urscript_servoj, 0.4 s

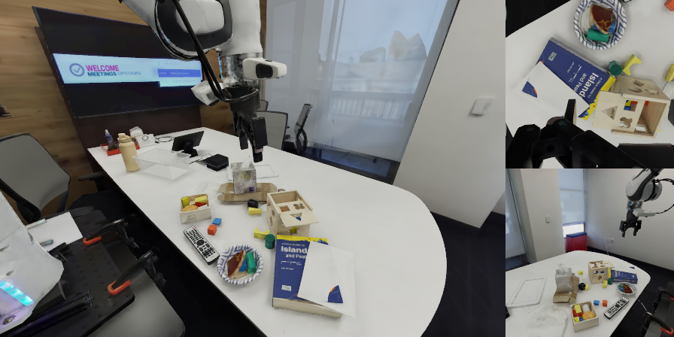R joints -9 -5 -19 -135 -1 136 0, 457 -241 414, 9 -3 -100, 48 88 2, 87. Camera 114 -529 591, 70 57 -43, 63 -77 -1
servoj([-0.1489, -0.0922, -0.3374, -2.3519, -0.0231, 2.3714, 0.0054])
rq_move(2)

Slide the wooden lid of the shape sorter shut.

servoj([-0.1592, 0.0843, -0.3470, -2.2571, 0.0148, 2.4999, 0.0856])
rq_move(0)
